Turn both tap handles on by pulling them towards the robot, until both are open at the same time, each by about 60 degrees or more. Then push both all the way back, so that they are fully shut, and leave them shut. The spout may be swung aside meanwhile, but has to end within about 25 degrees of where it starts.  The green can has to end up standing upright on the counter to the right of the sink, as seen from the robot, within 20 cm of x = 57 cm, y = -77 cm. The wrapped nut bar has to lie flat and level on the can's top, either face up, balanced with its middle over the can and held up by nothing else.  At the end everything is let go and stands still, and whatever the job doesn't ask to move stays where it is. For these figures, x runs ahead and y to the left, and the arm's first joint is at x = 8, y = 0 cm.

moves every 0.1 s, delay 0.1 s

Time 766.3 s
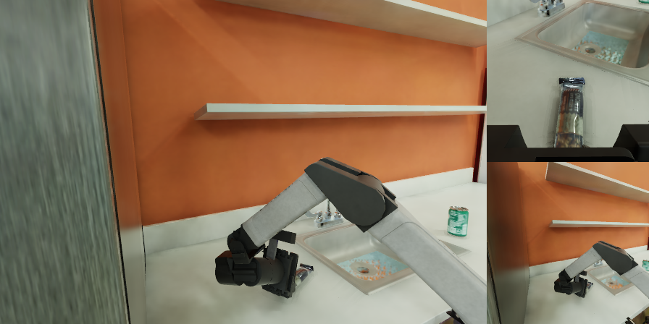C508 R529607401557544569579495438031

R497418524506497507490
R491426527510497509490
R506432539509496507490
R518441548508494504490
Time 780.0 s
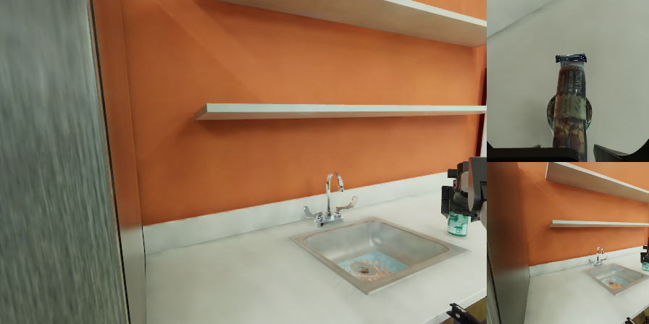C508 R695590462549551571582502442063

R506472505505502495500
R502462499505501496500
R498453492504501497500
R490445484503501497500
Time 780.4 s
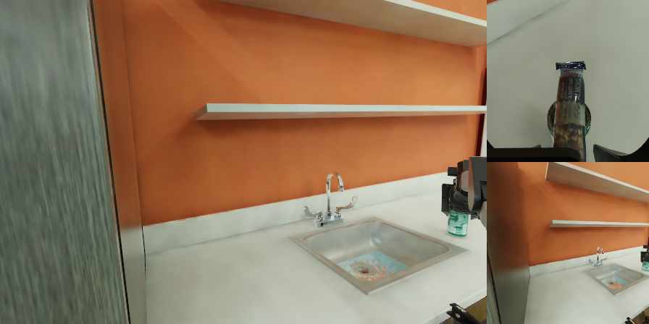C508 R696587463550549572582502442063

R484441477
R479451470500501499506
R477466465498501501506
R477480465497501502500
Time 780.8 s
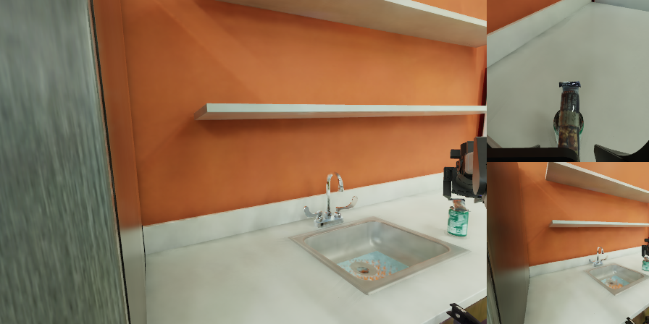C508 R691569457551545573582501442067

R483492473496501502500
R484496477496501502506
R485496478497501502506
R485494477497501502500
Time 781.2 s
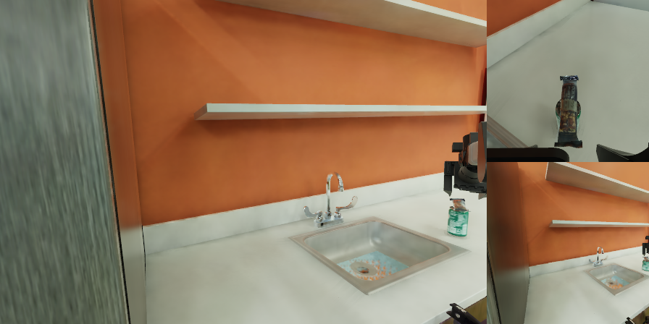C508 R686565449550547572582501442072

R488491480
R489490482
R490493484
R491496485
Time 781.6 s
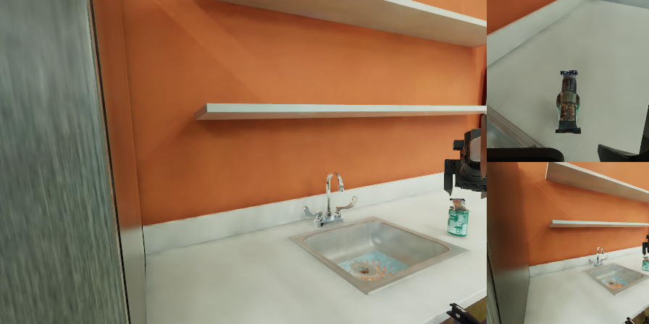C508 R683562445550548572582501442074

R491498486
R491497486498501501500
R491496486
R493497488
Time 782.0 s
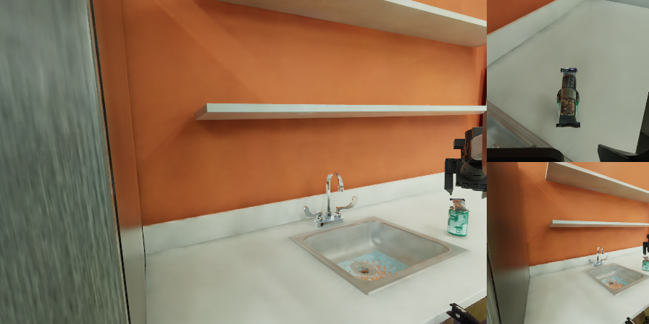C508 R682562443550548572582501442074

R494498490
R495501491
R496502492
R496502492
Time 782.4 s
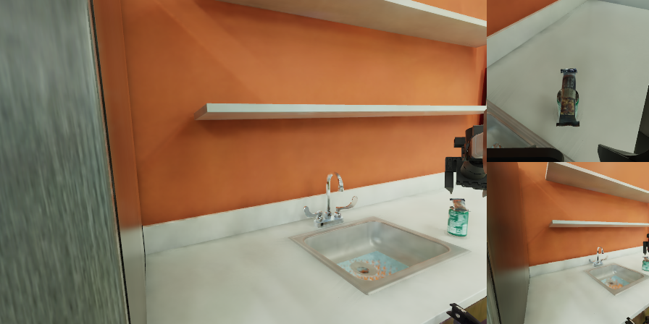C508 R681560442550548572582501442074

R496502492
R497500493
R498499496
R499499498
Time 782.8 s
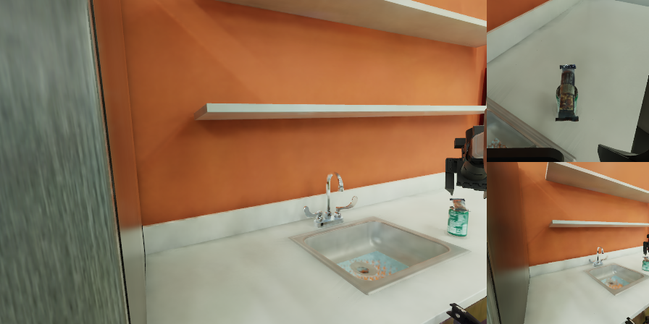C508 R680561440550550571581501442074

hold
hold
hold
hold
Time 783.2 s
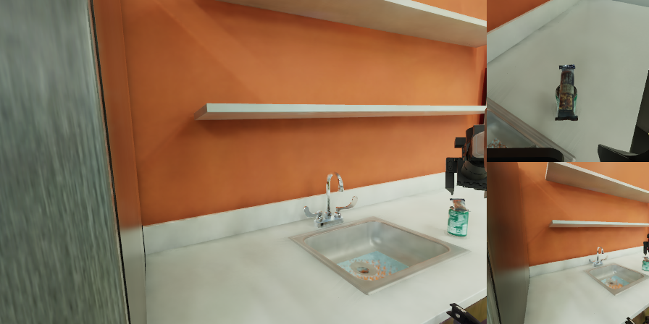C508 R680561440551549571581501441074

hold
hold
hold
hold
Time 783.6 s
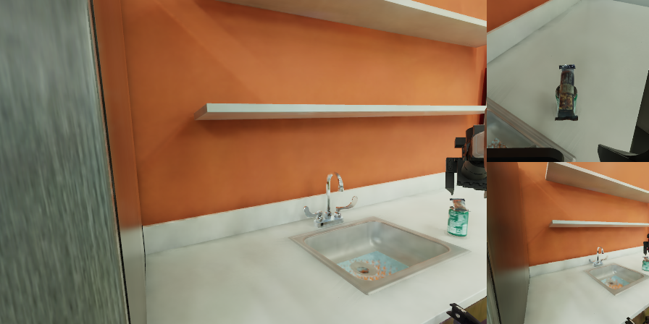C508 R680561440551549571581501441074

hold
hold
hold
hold
